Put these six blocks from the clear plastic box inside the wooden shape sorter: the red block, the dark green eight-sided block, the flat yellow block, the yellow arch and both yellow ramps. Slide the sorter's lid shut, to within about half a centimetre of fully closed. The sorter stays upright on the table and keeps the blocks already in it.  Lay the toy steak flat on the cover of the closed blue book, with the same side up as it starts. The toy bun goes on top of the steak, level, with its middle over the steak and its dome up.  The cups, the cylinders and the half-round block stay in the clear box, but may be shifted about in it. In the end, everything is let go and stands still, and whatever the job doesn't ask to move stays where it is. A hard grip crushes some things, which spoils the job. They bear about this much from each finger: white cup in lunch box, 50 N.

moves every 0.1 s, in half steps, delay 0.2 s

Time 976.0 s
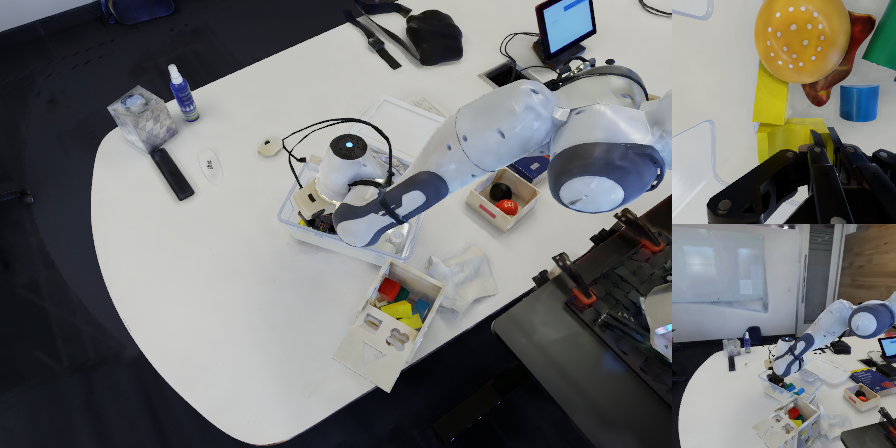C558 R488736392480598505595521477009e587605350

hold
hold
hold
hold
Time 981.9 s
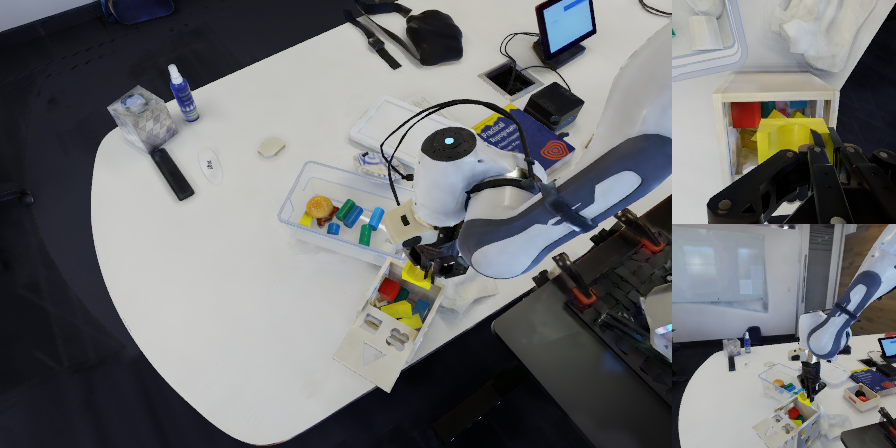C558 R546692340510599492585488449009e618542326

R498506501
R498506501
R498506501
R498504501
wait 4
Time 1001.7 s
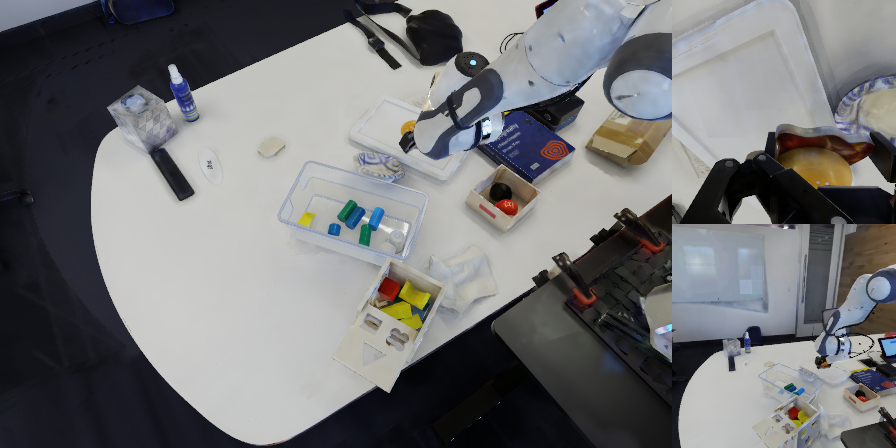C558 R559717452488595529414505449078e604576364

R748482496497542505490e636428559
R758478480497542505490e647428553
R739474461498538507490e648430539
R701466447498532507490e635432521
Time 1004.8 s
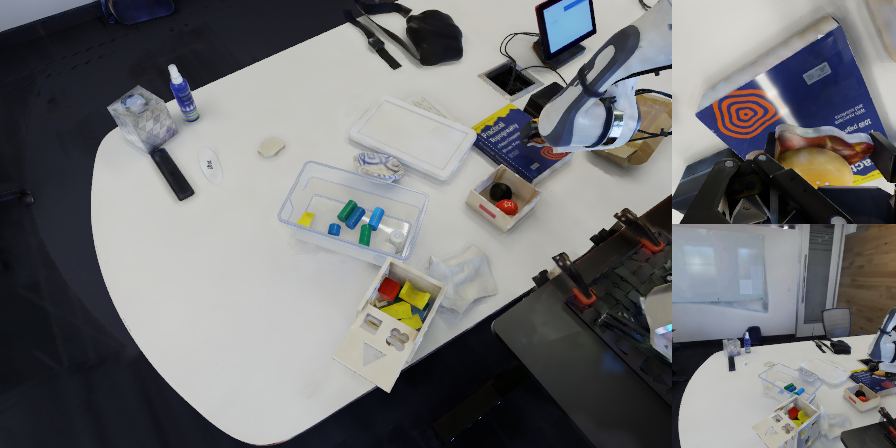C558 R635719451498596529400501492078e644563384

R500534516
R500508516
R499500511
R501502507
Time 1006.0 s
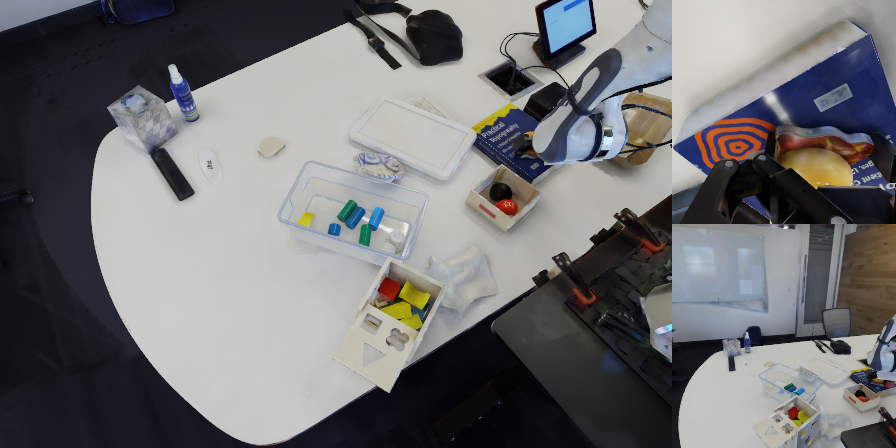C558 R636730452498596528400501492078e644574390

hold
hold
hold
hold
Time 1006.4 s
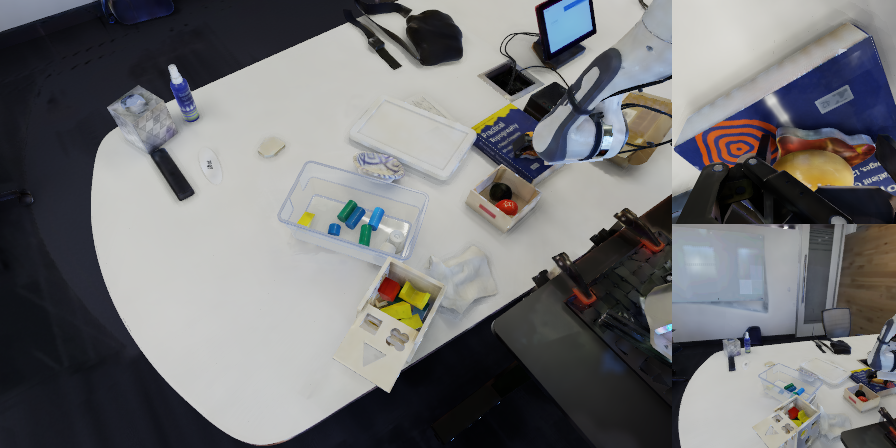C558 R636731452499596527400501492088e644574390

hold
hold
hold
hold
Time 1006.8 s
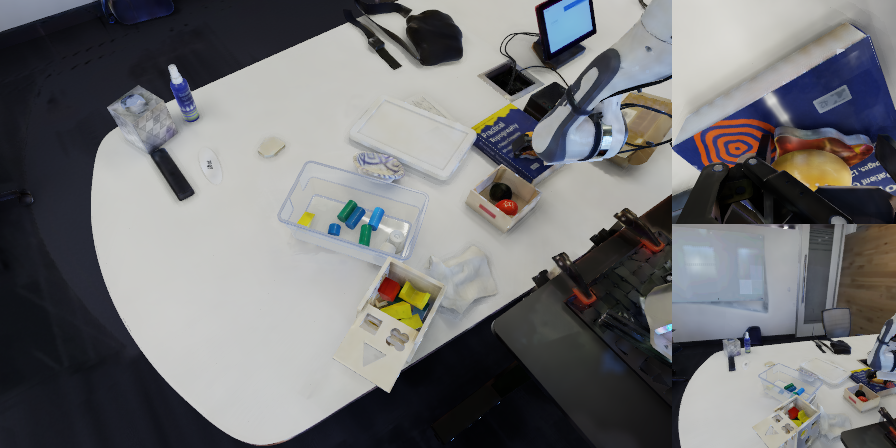C558 R635731452499596527400501492088e643574390

R503492519e508496501
R509480556500500503500e517496501
R510474573e521494503
R504476563e521494503
R502484538
R502492514
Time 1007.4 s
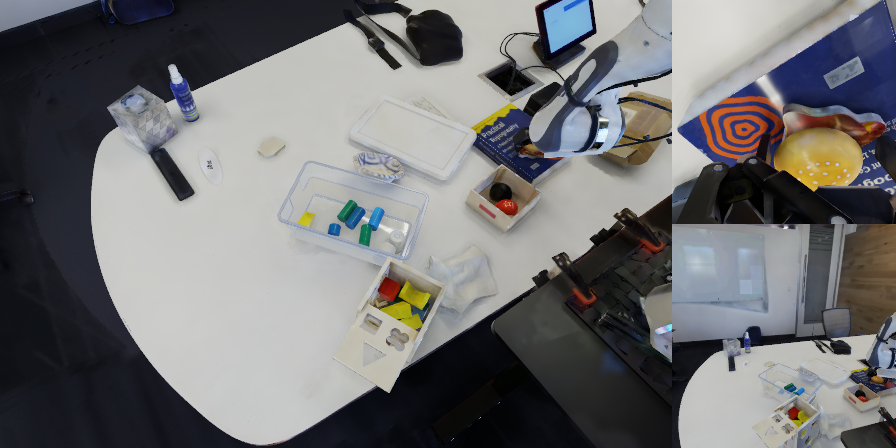C558 R637729458499596528400501493088e644574390

hold
hold
hold
hold
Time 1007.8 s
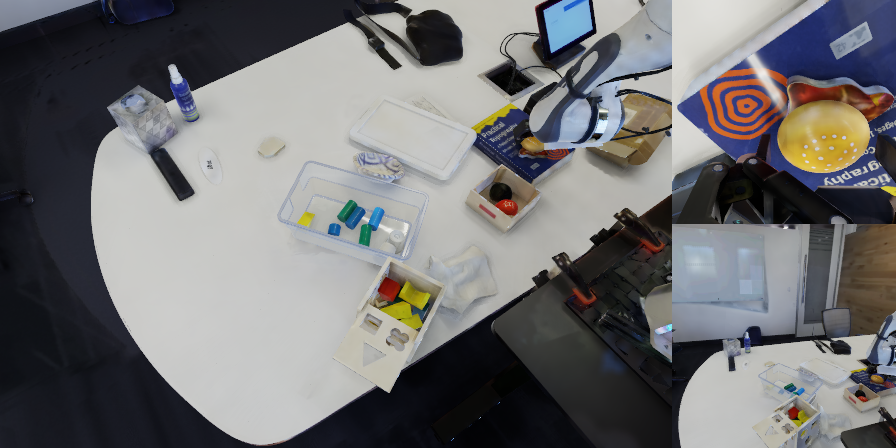C558 R637727462499596528400501493088e645573390

hold
hold
hold
hold
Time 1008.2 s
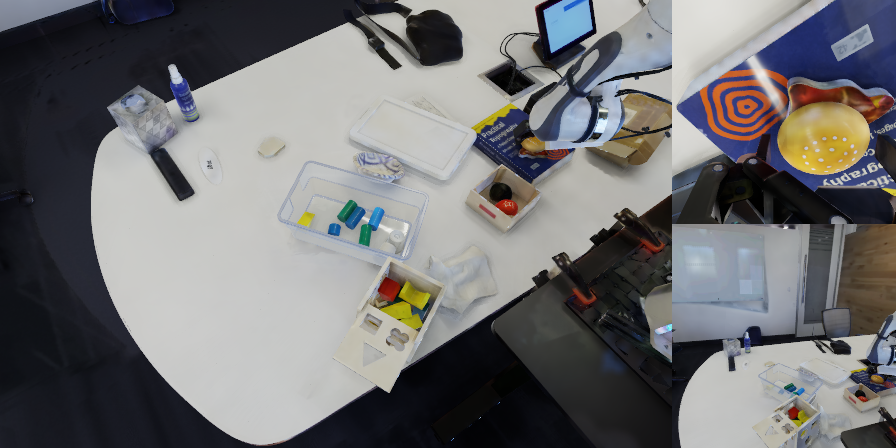C558 R637727462498596527400500492088e645573390

hold
hold
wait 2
R500502497500500500460
R500500497500500500460
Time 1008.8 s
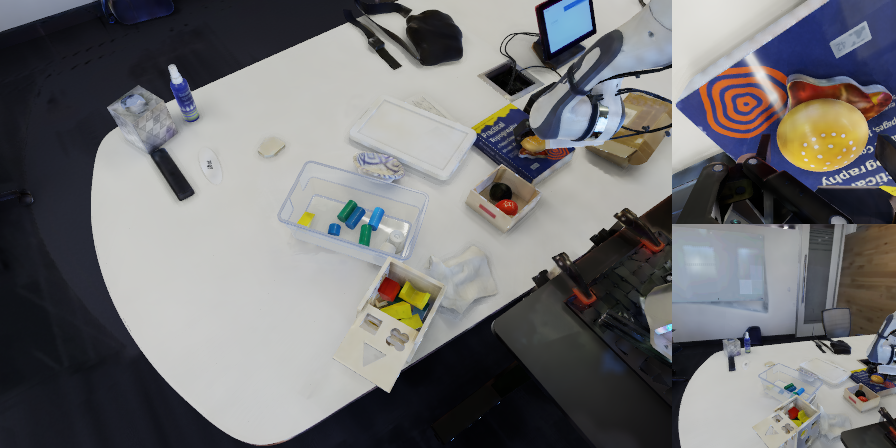C558 R637727462497596527400500492088e646573390

R500500497500500500460
R500500497500500500460
R500500497500500500460
R500498497500500500460
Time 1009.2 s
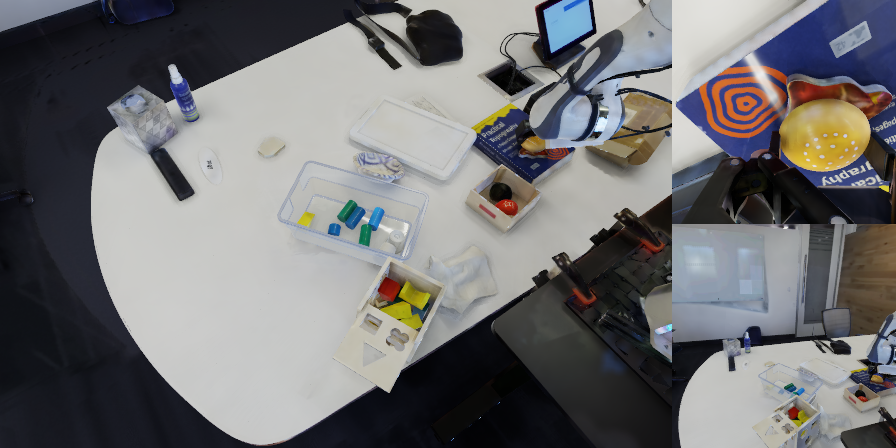C558 R637727462497596527400500492072e646573390

R500498497500500500460
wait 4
R500496497
R500492497
R501490492
R499490487
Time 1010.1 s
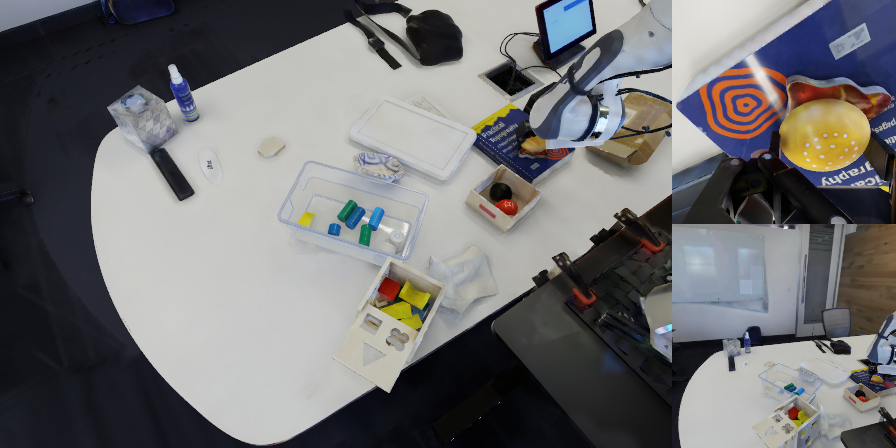C558 R637727462497596527400500492072e646573390

R499492487
R498494486
R499496487
R499498490
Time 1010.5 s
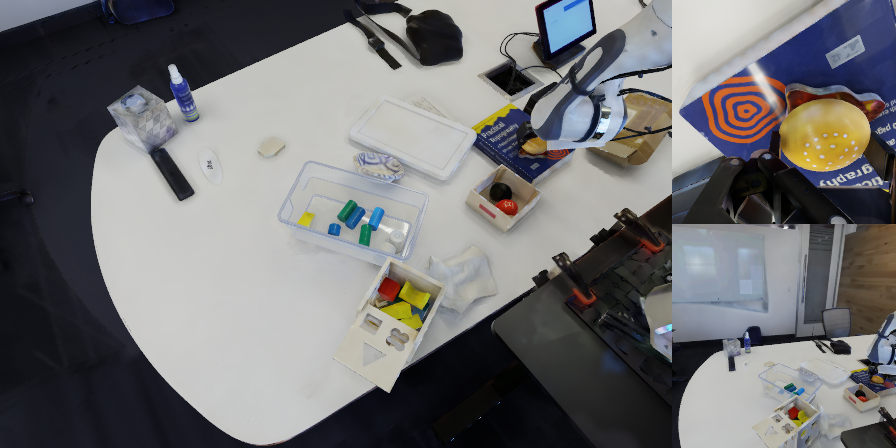C558 R637726459497597526400500491072e646571390

R502500496
R501502502
R501500504
R501498507
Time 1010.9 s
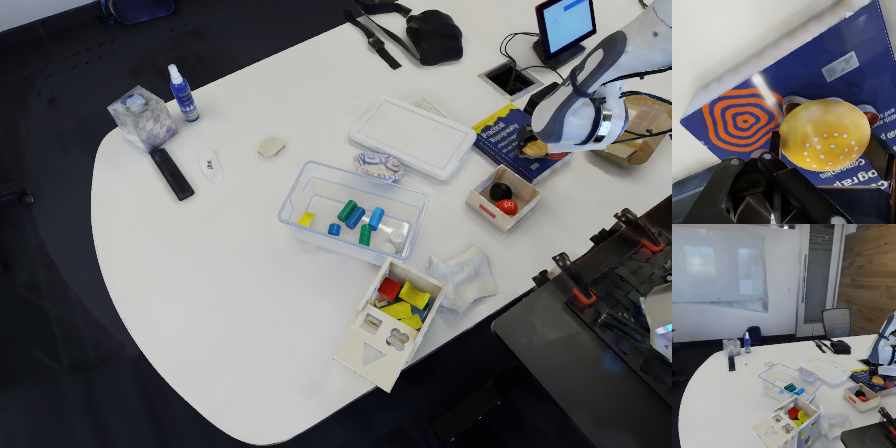C558 R637727457497597525400500491072e646571389

R501498507
R501498507
R501498507
R501500507
R501502504
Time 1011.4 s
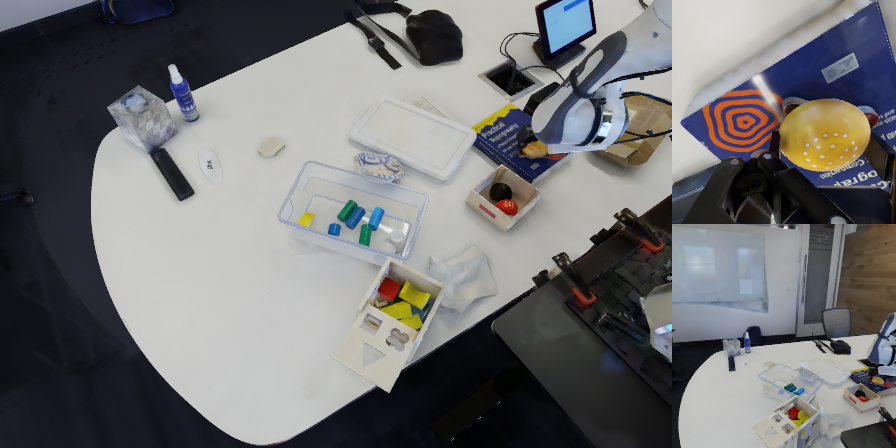C558 R637727457497597526400500491072e646571389

R500502503
hold
hold
hold
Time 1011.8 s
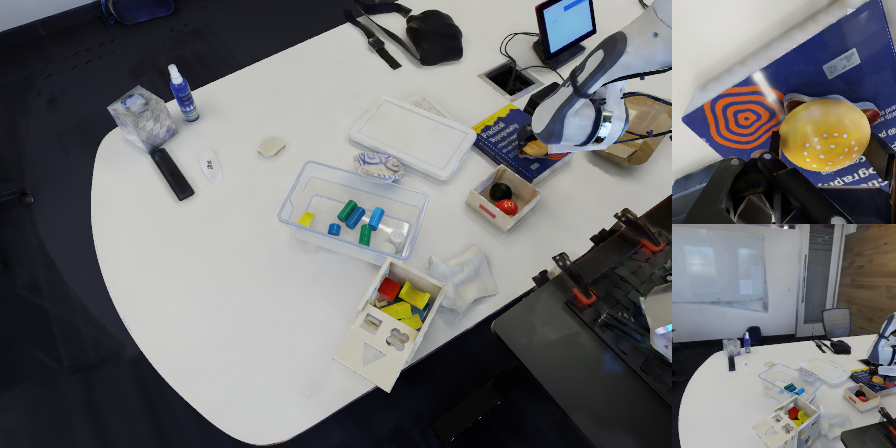C558 R637726457497596527400500491072e646571389

hold
R500504500
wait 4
R500500503500500500516
R500500503500500500516
R500500503500500500516
R500500503500500500509
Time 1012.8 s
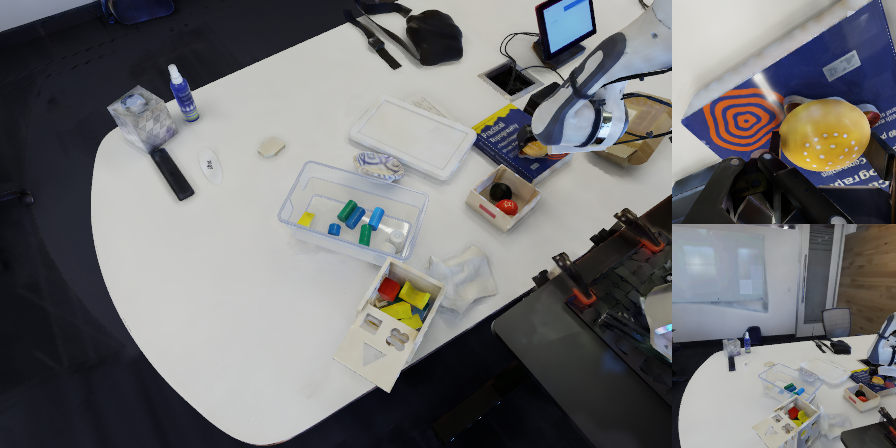C558 R637727457497596527400500492076e646571389

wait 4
R499476498
R500452494
R501424489
R503402479
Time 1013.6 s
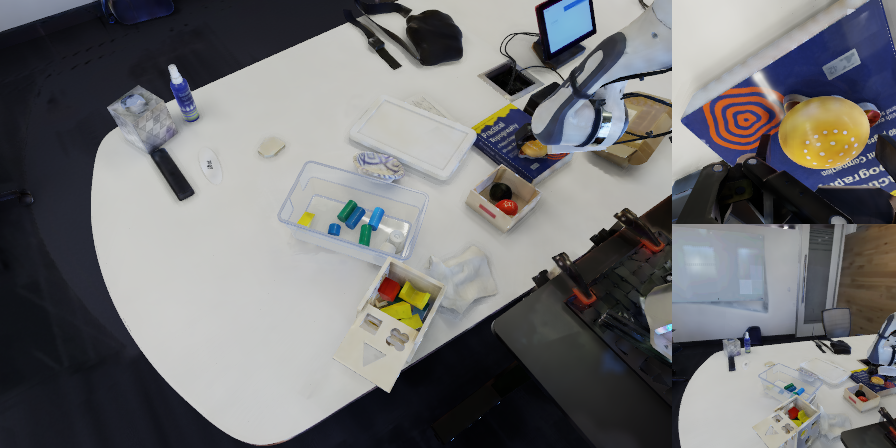C558 R637726458497596527400500492088e646570389

R505410469496500498460
R505426464495500497460
R505446464495500497460
R504462465493500498466
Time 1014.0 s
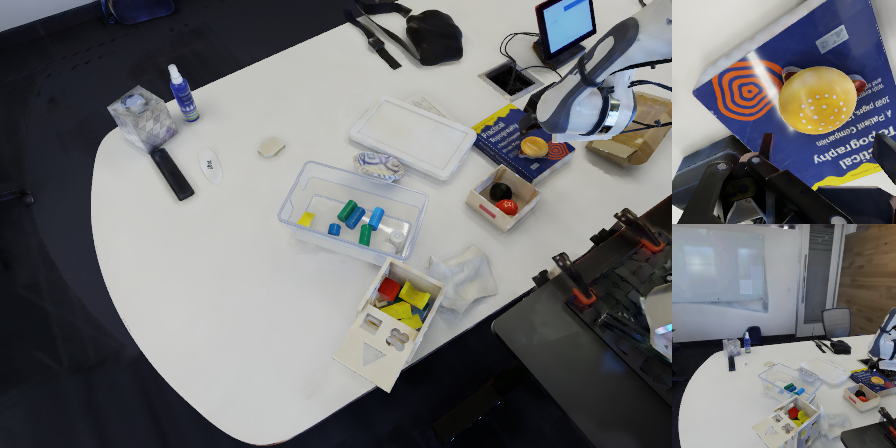C558 R636718459497595530400499492085e646565386

R505472469494500500475
R506476471494500500485
R507482475496500498495
R507484475
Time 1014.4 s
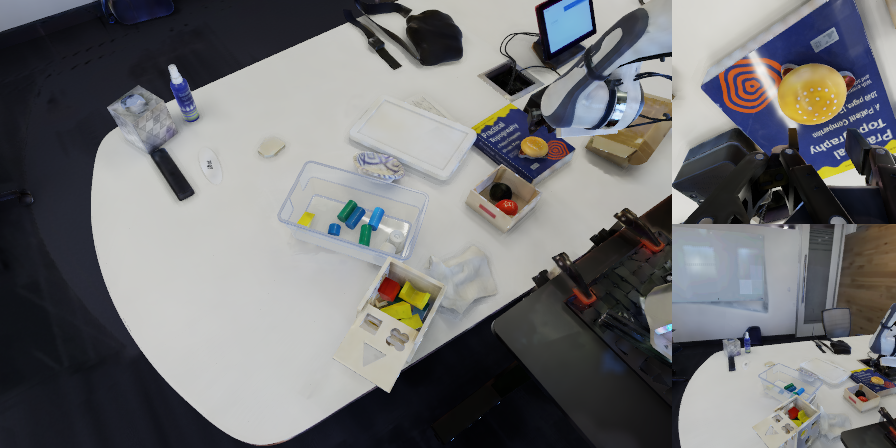C558 R636711458497596529400500492043e646560381

R507486478
R506488479
R504488480
R504488480
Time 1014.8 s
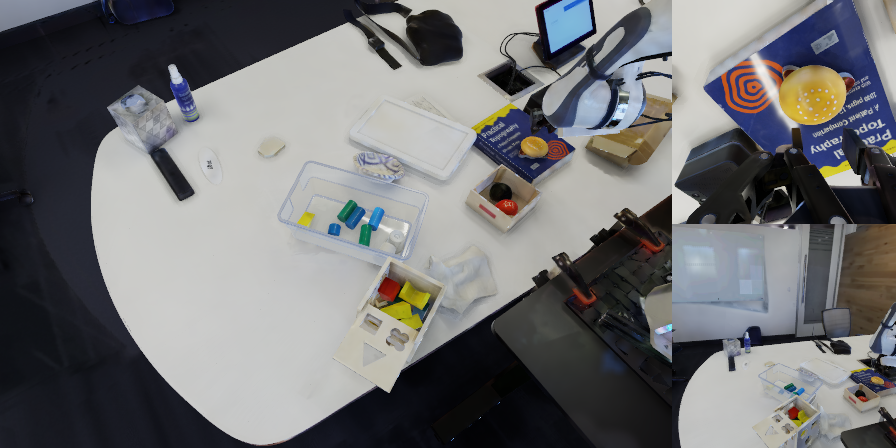C558 R636711457497596529400500492040e646559381

R503488482
R501490486
R501494492
hold
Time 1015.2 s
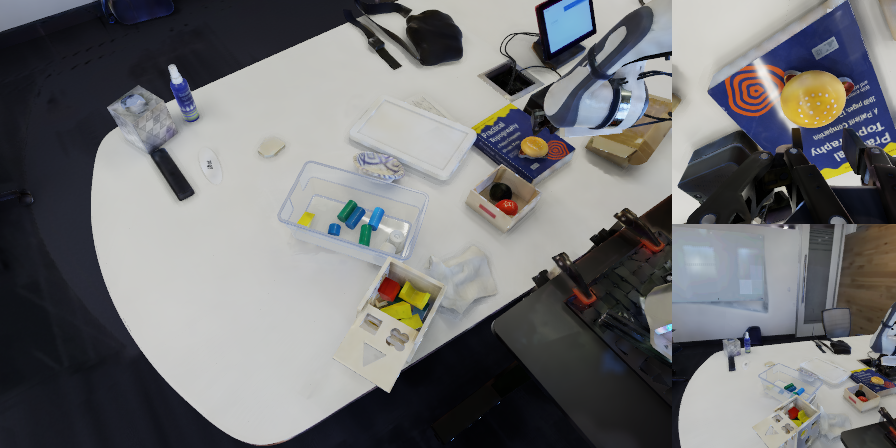C558 R637710456498596528400500492040e646558380

hold
R500504503
R501504504
R500504503
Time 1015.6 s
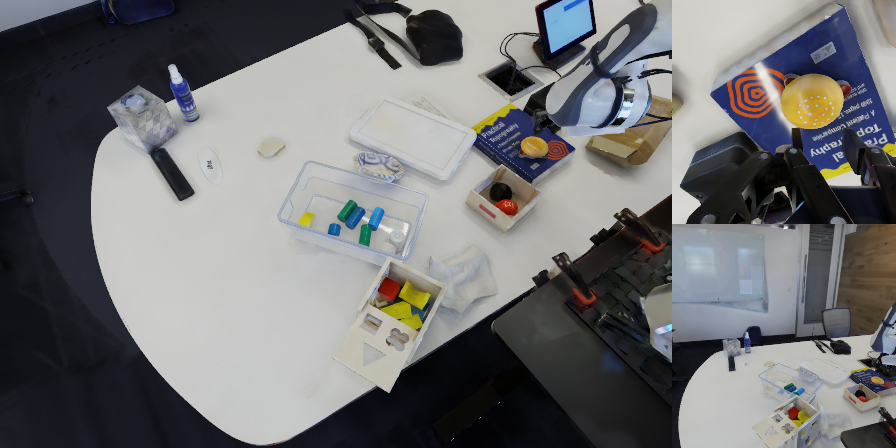C558 R637709454498596528400500492040e645556378

R500504503
R498504504
R498504504
R500504503
R498504504
R492504507500498500500e498504504
R475504511500488500500e491508505
R445504519500474497500e480512504
R407506528502456496500e466518506
R370508533503440492500e453526507
R337510535505426490500e441534509
R311512532508412488500e431540507
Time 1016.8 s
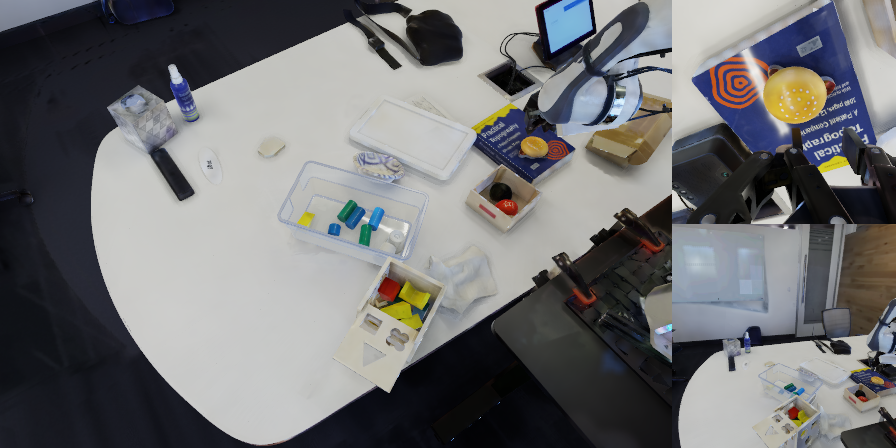C558 R629708456496596527402501479040e642557378

R290512526509400486500e423546503
R269512515512390484500e416552498
R249510501515382484500e411556492
R236510483517378483500e407560488
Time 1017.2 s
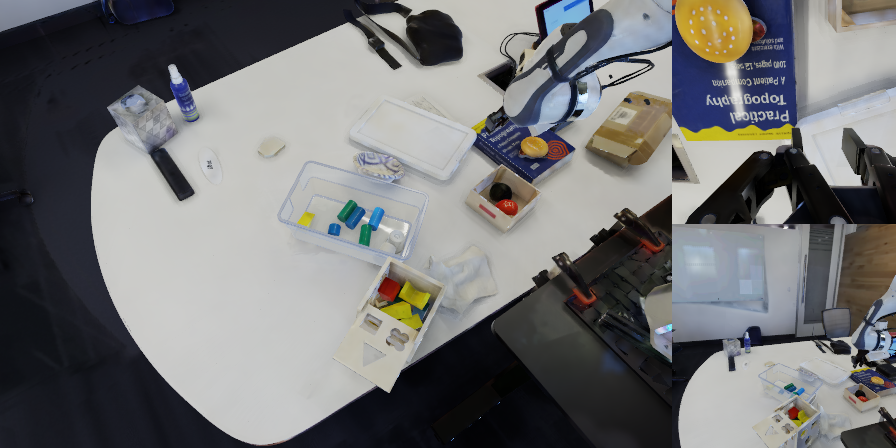C558 R605708458490596527416506446040e634560377

R229508463520374483500e405562479
R228508443522372483500e404566472
R230506424524372485500e406566465
R239506407527372485500e409568460
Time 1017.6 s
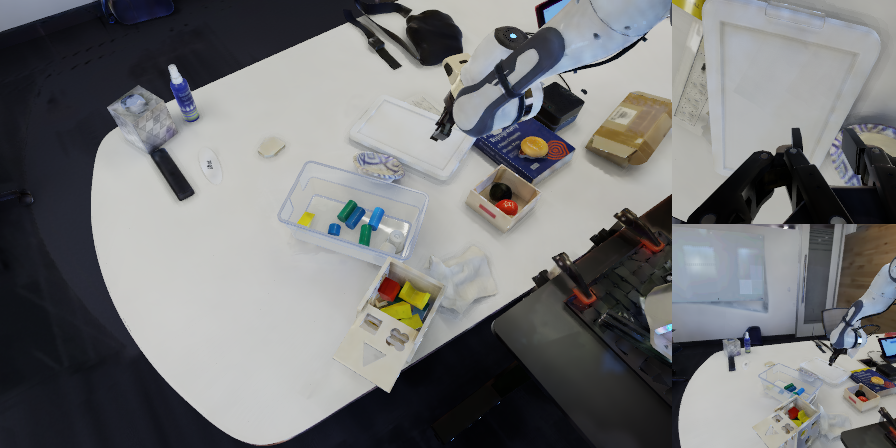C558 R560707451480595524469517406040e619567372

R251504393528376486500e414568456
R267502382529382488500e421568452
R287502377528388489500e428566451
R309500377526396490500e437562452
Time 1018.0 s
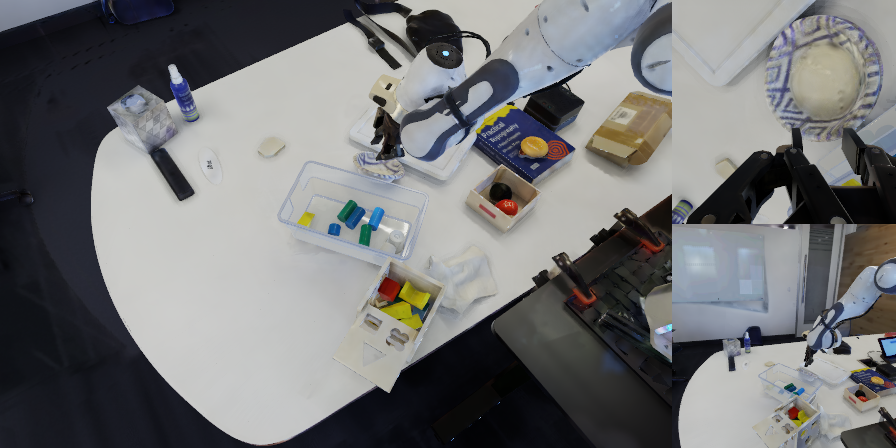C558 R521706433472594519532528409040e605573364

R334500385526406493500e445560455
R358500395524418495500e455554460
R386502414520430496500e464548468
R412502436517446498500e473542478
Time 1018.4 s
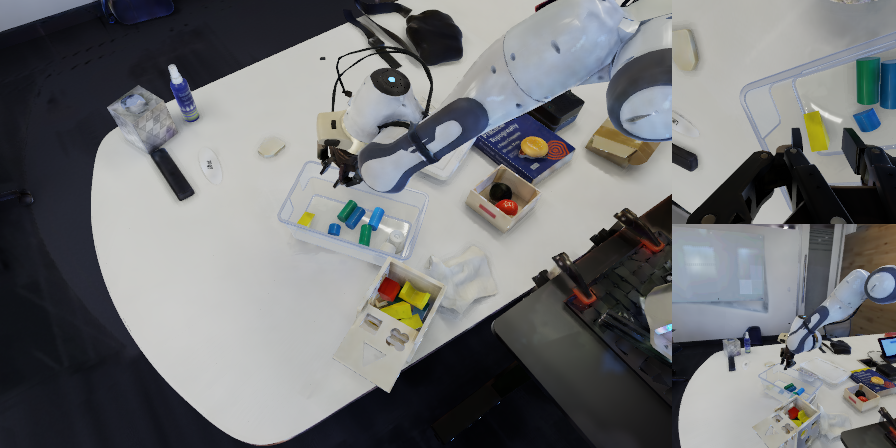C558 R493705410468594514573534441040e596580355

R439502466513462499500e482534489
R464504492510476499500e490526501
R481506509507486499500
R488504516504492499500
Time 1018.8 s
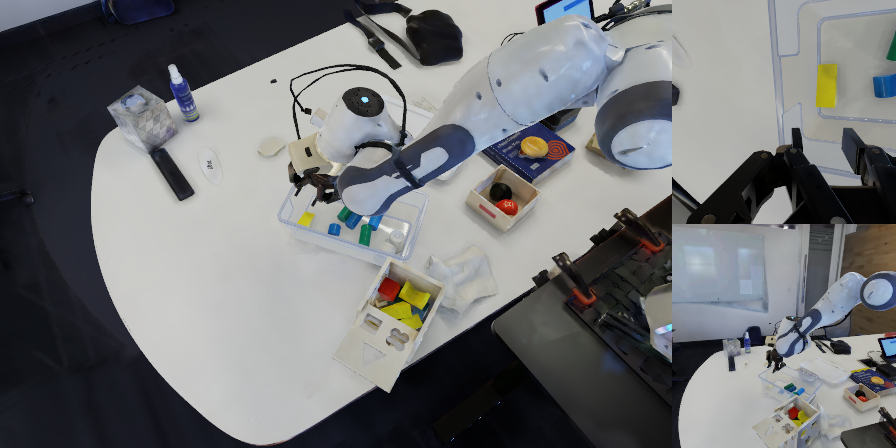C558 R481704397465593512585537463040e592583350

R489504515503494500500
R491502514503494500500
R491504514503494500500
R492504509
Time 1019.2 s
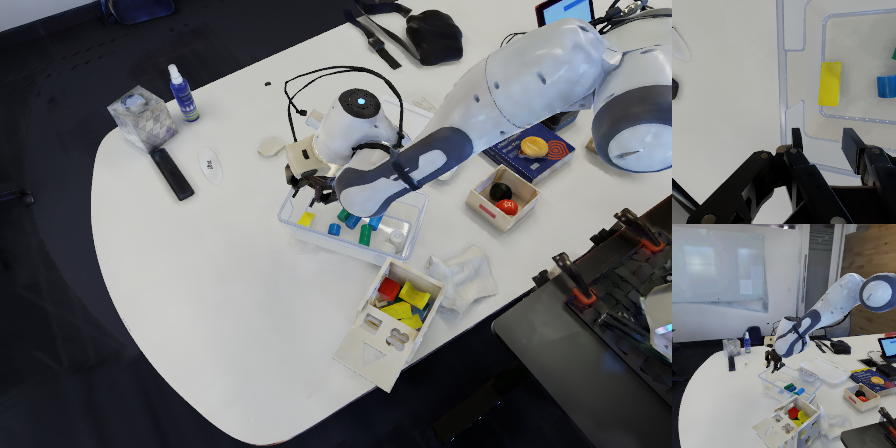C558 R480704397466593512587537466040e591584350

R494504505
R496502501
R496500498
hold
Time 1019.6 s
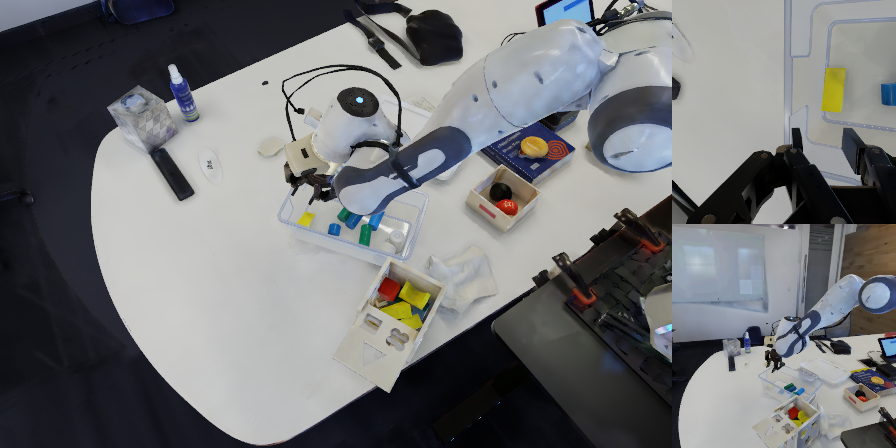C558 R479705399466593513587537468040e591586351

hold
hold
hold
hold
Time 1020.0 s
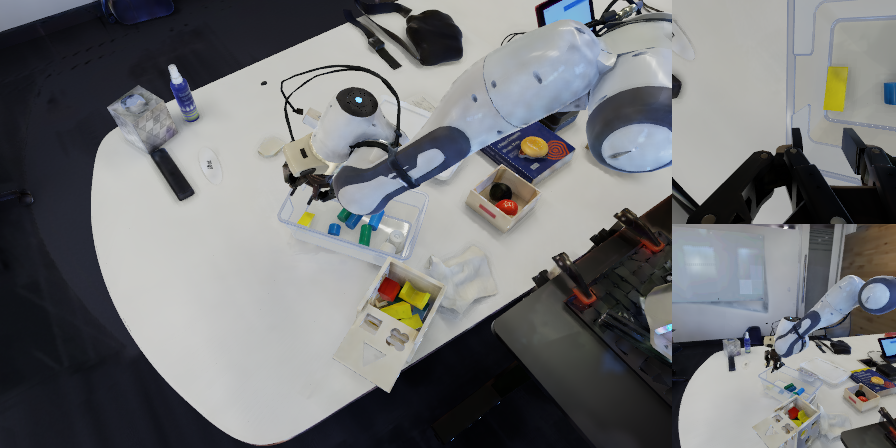C558 R478705399465593512587537468040e591586351

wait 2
R502522499
R502544499
R499572498
R494592500
R487588501
R481592503502502506500
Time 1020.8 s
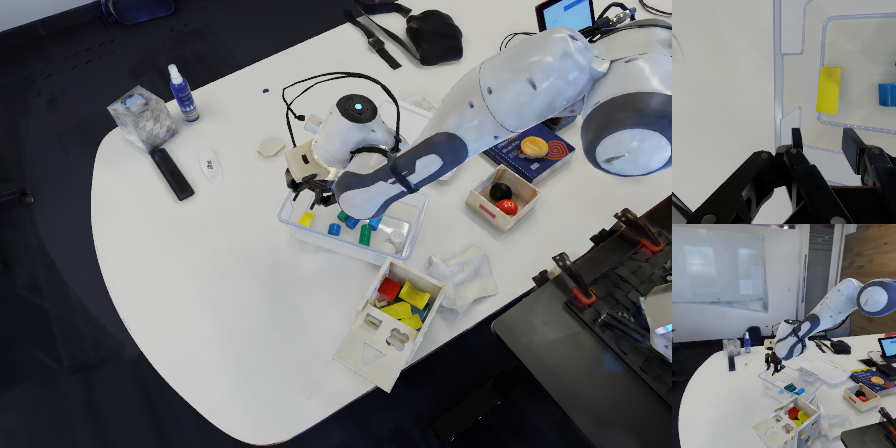C558 R480711398467594512588535468040e590589351

R477588504504502507500
R477578504504502507500
R476566505504502507500
R473554505504502507500
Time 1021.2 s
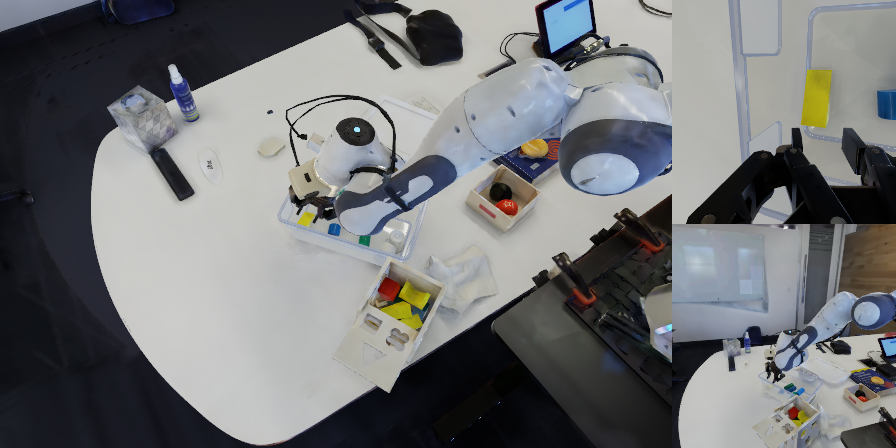C558 R480725398468594511588534468040e588600352

R474532504504502507500
R476522505502502506500
R477516504502500506500
R481510503
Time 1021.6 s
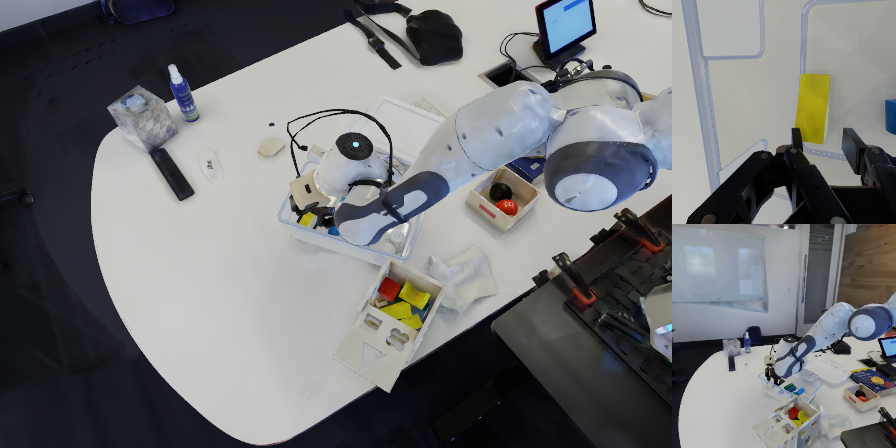C558 R480733398467594512588535468040e588608352

R484508500
R487512501
R487516501
R490520501
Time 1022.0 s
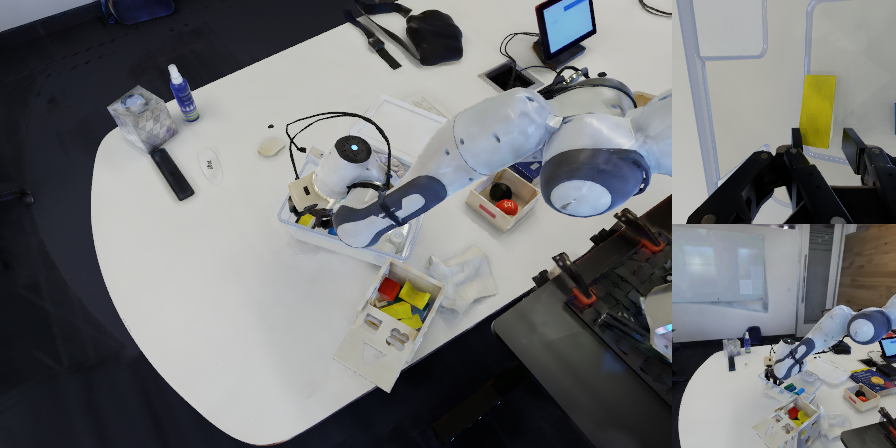C558 R478734398466593512588536468040e587611352

R490522501
R490518501
R493518498
R496518498
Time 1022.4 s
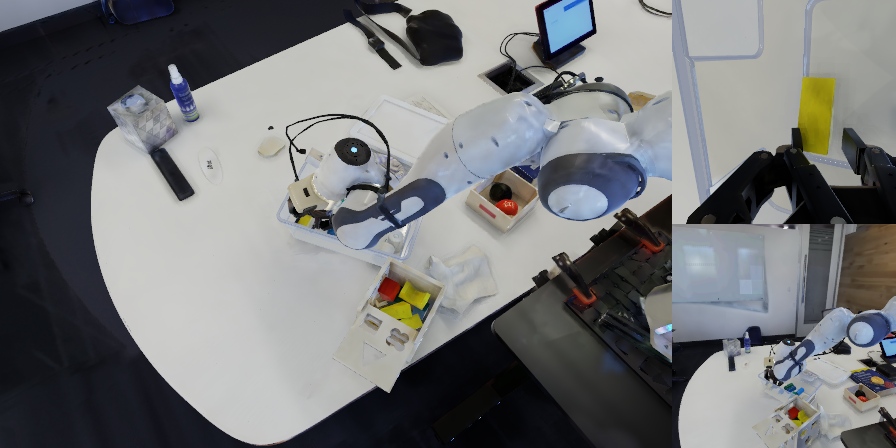C558 R478736399466593512588536468040e587613352

R497518497502498499500
R500518497
R506520498504486489500
R511520498504474480500
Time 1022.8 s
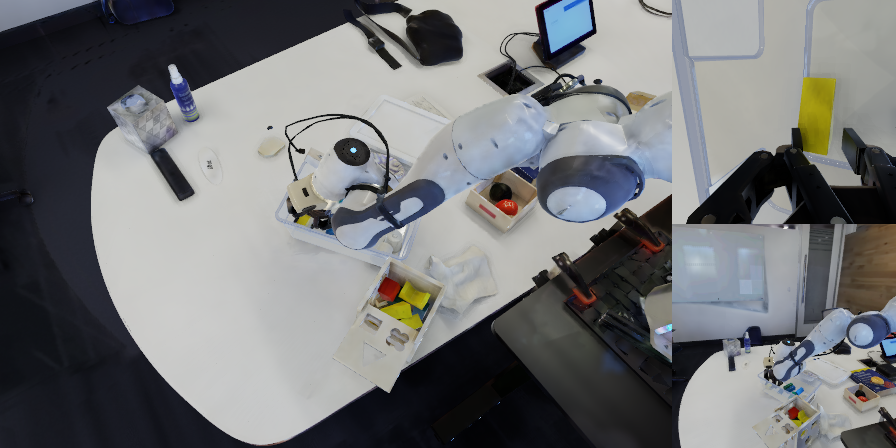C558 R477736399465593512587537468040e588614352

R516522497503470476500
R516524497502472477500
R515524495500480484500
R510526494499488490500
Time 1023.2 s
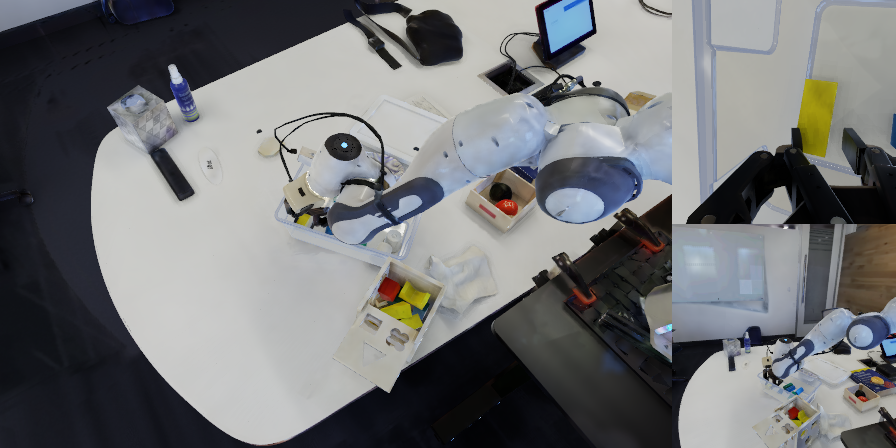C558 R477736400471595511593530479040e588615353

R508526491499494496500
R508526491
R506524489
R506524489
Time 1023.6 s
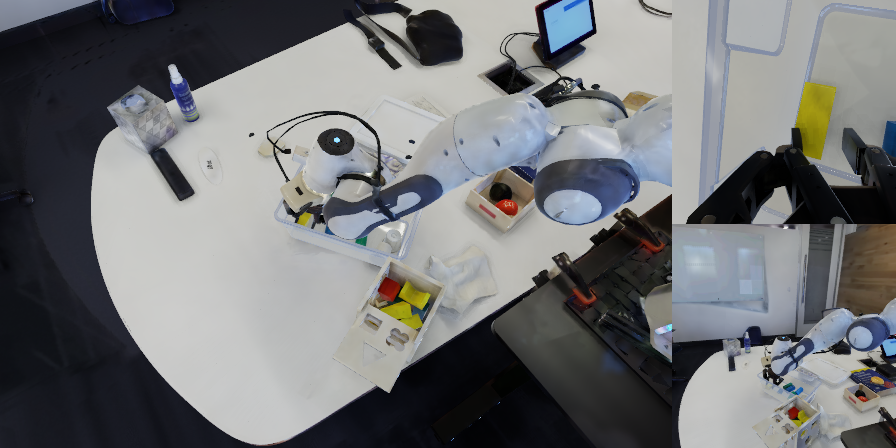C558 R478736400475596510595526484040e588617353

R506524489
R508524488
R508524488
R508524488
R508524488
R508524488
R508524488
R506510492
R503494495
R502484496
R500474500
R499478498498502501500
R499484496498506504500
R496496490496516511500
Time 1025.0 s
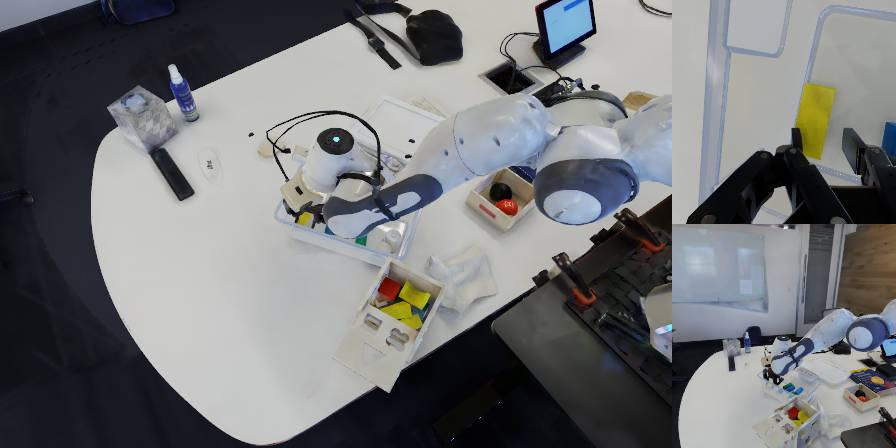C558 R478735401475596510595526484040e588617353

R495504485497524518500
R495508485497526518500
R500510484497524518500
R501512483496522517500
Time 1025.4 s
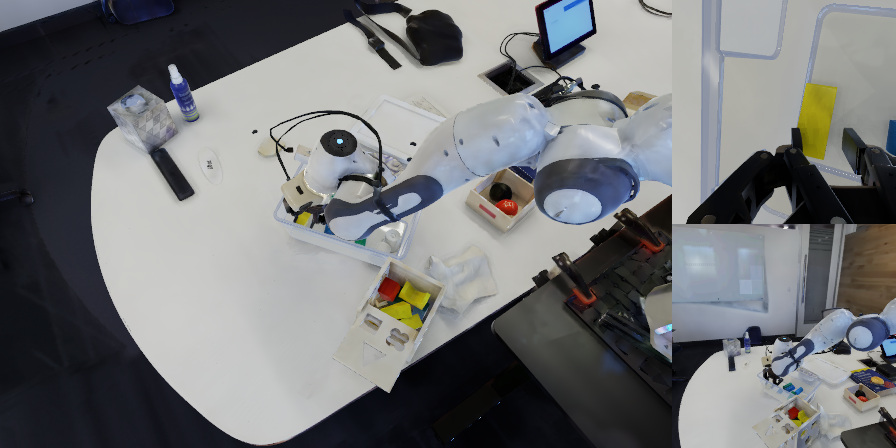C558 R477736401473596511594529480040e588617353

R507510483497514508500
R511510482497506503500
R517514486499492490500
R521516484500482482500
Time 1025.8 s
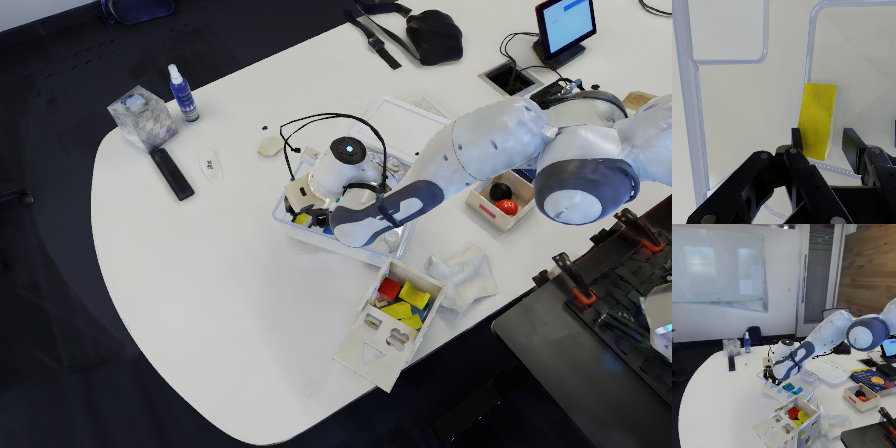C558 R476736401466593513589536472040e588617353

R524518485499476477500
R524520487500474476500
R519522489498482483500
R515522490499488490500
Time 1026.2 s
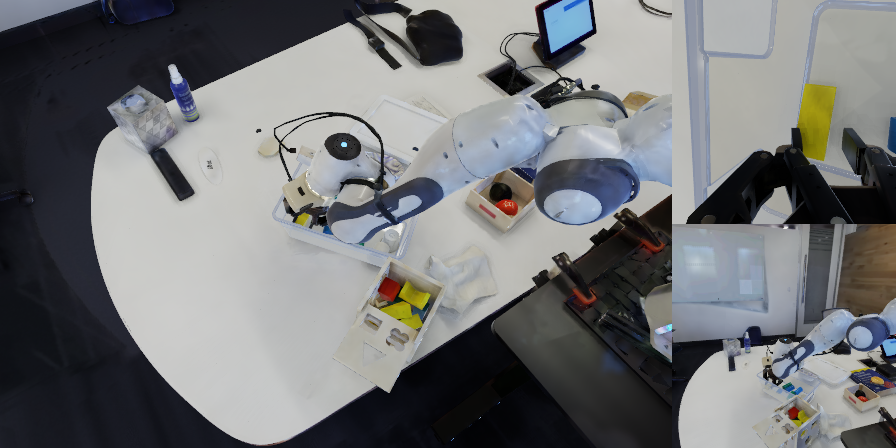C558 R476736400470595511592532477040e588617353

R509522489499494496500
R509522489
R508522488
R509520486
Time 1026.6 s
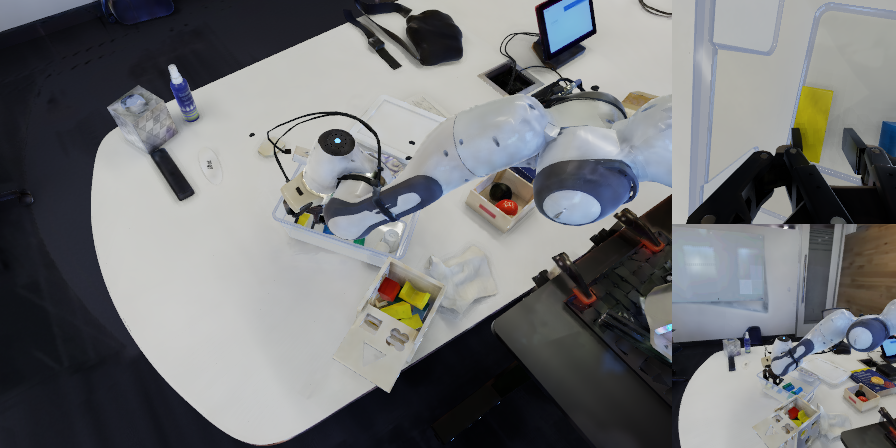C558 R478736400475596510595527484040e588617353

R509520489
R511520488
R509520486
R509520486
R509520486
R509520486
R509520486
R508512491
R508502493
R506492495
R504484499
R503484497
R502484496500502500500
R493484492500510506500
R488486489499516511500
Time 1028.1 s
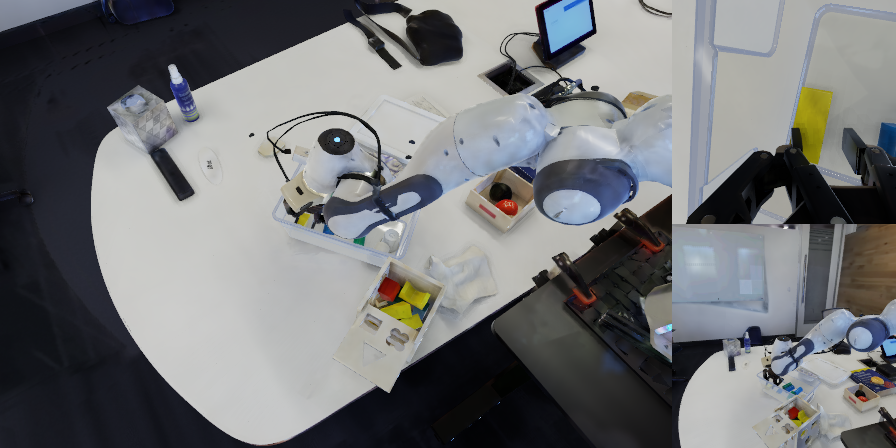C558 R478736401475596509595526485040e588618353

R483486486499522517500
R485486486499518514500
R487488485499520517500
R487488485499522517500
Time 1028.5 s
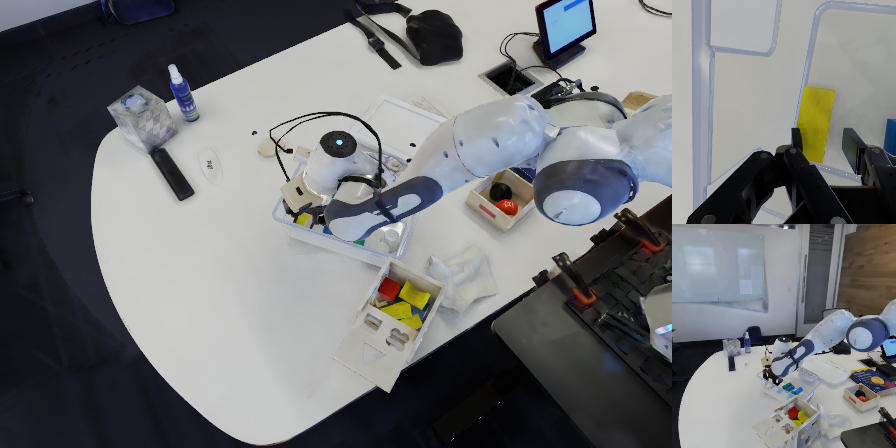C558 R477736400472595511593530480040e588618353

R490488488499518514500
R495486491499512508500
R499486493500508506500
R500486494501508504500
